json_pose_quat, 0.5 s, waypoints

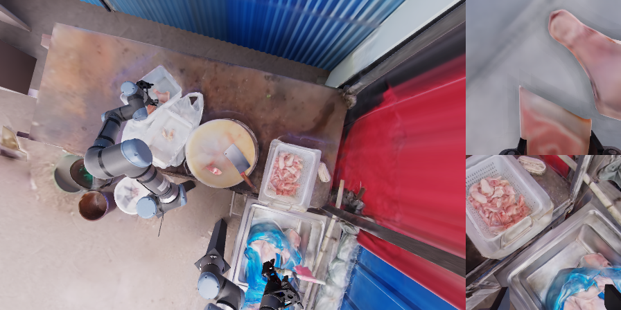R 376 -319 455, 46 1 -89, 0 -100 -1, 87. L 331 780 23, 0 0 -100, 76 -64 0, 54. Camera 507 152 1364, 2 3 -100, 78 -63 -1
{"right": {"position": [0.376, -0.319, 0.455], "rotation": [0.003, -0.972, 0.003, -0.235], "gripper": 0.087}, "left": {"position": [0.331, 0.780, 0.023], "rotation": [0.001, 0.907, 0.422, -0.003], "gripper": 0.054}}

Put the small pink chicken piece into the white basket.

{"left": {"position": [0.331, 0.780, 0.047], "rotation": [0.001, 0.906, 0.422, -0.003], "gripper": 0.072}}
